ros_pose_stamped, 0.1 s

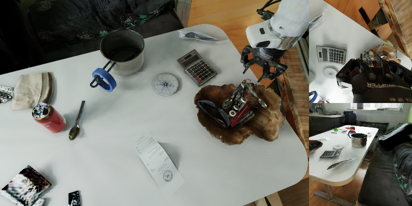R 333 89 101, -2 0 -100, -79 61 2, 54. Camera 640 525 680, 4 -46 -89, -100 -8 -1
pose: {position: {x: 0.3327, y: 0.0887, z: 0.1005}, orientation: {x: 0.441, y: -0.898, z: -0.005, w: 0.008}}
gripper: {position: 0.0537}

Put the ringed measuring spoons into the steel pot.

pose: {position: {x: 0.3287, y: 0.0867, z: 0.0941}, orientation: {x: 0.443, y: -0.897, z: -0.001, w: -0.003}}
gripper: {position: 0.0536}
